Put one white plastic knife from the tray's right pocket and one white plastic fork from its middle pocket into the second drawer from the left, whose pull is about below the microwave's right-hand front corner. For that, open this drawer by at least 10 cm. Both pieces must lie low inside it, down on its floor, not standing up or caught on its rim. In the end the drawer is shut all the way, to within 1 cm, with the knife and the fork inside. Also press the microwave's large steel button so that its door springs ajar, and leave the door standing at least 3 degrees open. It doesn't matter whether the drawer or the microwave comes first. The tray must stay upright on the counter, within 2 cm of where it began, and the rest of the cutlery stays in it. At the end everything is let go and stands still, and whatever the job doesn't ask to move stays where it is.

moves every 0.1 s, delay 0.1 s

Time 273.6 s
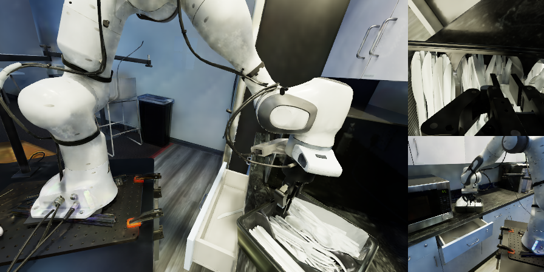C523 R566587335500600500580500560020e466460357

R505520497
R506516498
R505513498
R505511498
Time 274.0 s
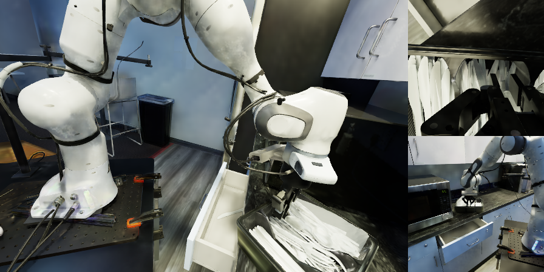C523 R566591335500600499580501560020e468462357

R505509497
R505508497
R505507497501499500480
R505507497501499500480
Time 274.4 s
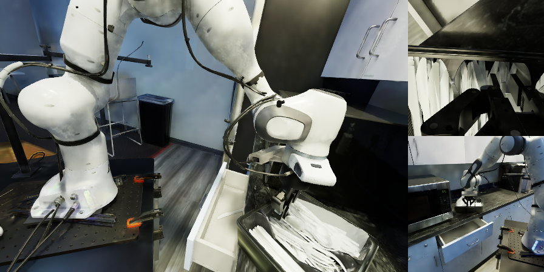C523 R567591335500600499580501560016e469462357

R505507497501499500485
R505506497501499500495
R505505498
R506502499
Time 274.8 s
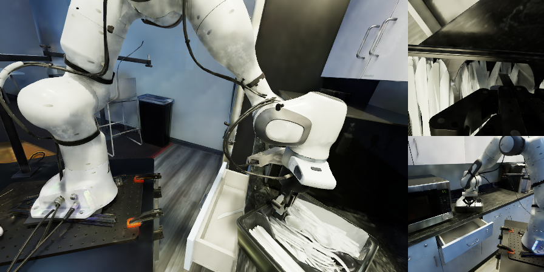C523 R567593334500600500580500561000e470463357

R504497500
R502494501
R497484502
R493475503
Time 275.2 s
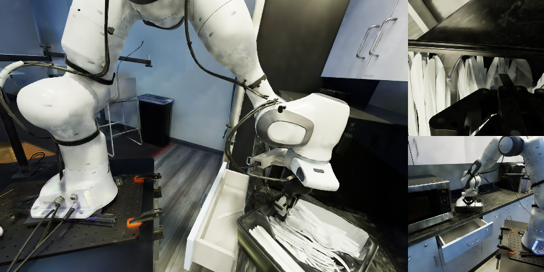C523 R568593334501600500579499561000e470463356

R490460506
R486448508
R484449508
R483454507499501503500
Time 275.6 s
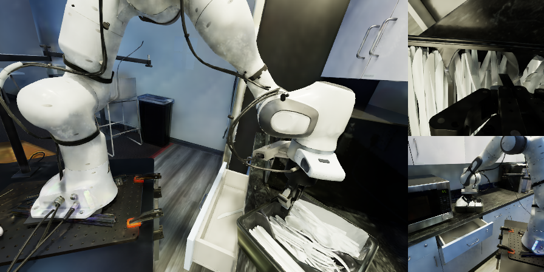C523 R569583335503600502579497562000e466460356

R483470504498501503500
R483483502498502503500
R484493500497502504500
R483497499497503504500
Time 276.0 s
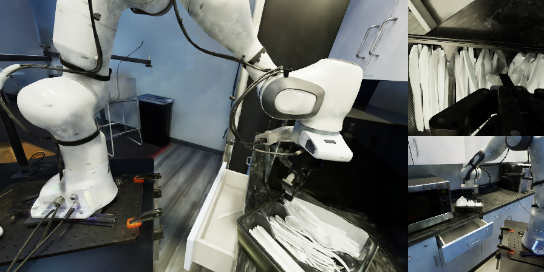C523 R569576337503600502578496563000e462457356

R484497499497503504500
R484497500498503504500
R486496500498502503500
R490496501
